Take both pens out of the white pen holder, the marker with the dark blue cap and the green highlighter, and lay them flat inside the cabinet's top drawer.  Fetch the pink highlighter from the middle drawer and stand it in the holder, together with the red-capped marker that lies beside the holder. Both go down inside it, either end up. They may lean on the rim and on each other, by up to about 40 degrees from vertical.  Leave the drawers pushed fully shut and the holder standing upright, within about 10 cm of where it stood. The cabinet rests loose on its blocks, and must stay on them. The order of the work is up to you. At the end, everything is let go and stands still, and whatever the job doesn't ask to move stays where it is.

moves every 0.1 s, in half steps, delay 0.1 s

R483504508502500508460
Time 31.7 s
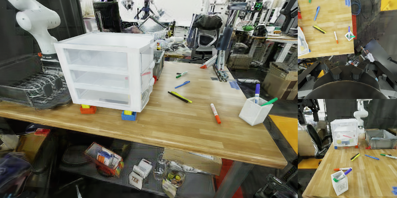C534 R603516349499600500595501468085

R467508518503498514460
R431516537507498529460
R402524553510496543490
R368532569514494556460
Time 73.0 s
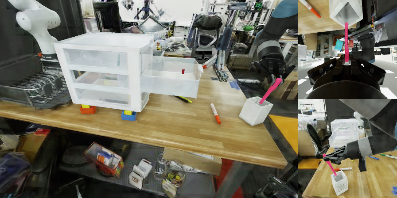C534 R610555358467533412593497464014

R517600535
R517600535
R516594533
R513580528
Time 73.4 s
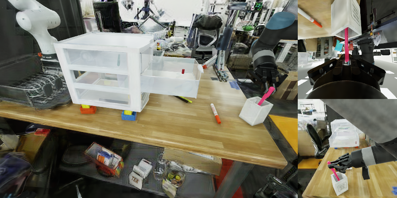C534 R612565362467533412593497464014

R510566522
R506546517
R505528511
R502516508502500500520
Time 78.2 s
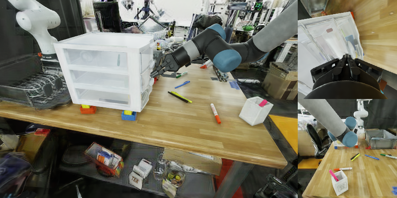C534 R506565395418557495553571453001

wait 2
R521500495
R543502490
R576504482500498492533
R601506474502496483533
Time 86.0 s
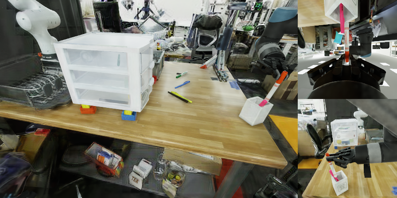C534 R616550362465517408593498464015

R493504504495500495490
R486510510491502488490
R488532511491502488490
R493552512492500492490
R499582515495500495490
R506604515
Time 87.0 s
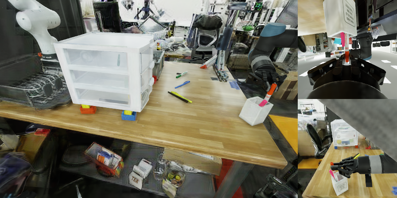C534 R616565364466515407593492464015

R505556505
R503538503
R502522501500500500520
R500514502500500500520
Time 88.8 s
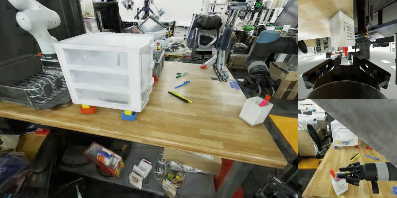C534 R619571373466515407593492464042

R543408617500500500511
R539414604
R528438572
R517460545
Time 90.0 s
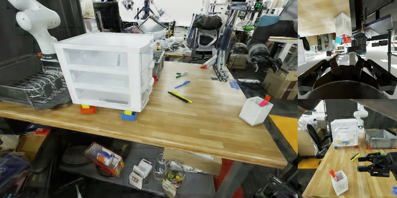C534 R626556391466515407593492464060

hold
hold
hold
hold
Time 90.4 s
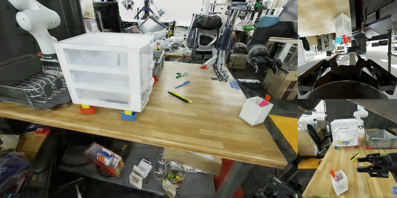C534 R626557391466515407593492464060

hold
hold
hold
hold
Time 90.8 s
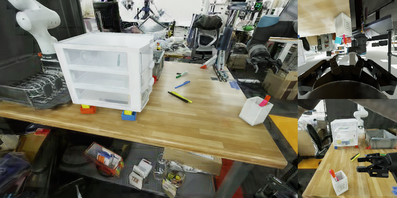C534 R626557391466515407593492464060

hold
hold
hold
hold
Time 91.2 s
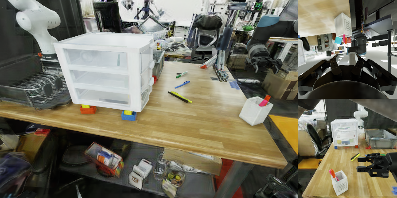C534 R626557391466515407593492464060

hold
hold
hold
hold
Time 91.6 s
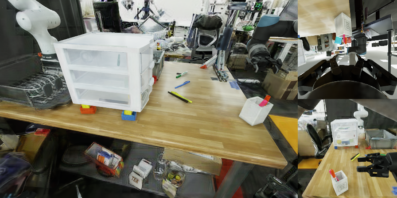C534 R626557391466515407593492464060

done
